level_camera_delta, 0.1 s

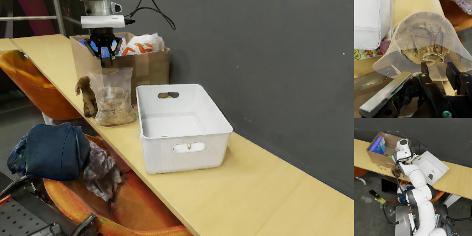R -259 284 827, 1 100 2, -96 1 -29, 32. Camera 549, 2 54 84, 100 -5 0

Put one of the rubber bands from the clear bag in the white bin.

R502515512504501499499
